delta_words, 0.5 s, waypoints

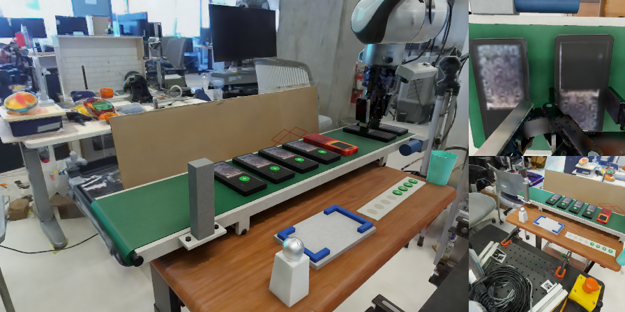R 361 230 778, 0 100 0, -76 0 -65, 53. Camera 295, 1 37 93, 100 -2 0

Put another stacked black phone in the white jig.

R left 7 up 40 near 7 cw 5 close 18
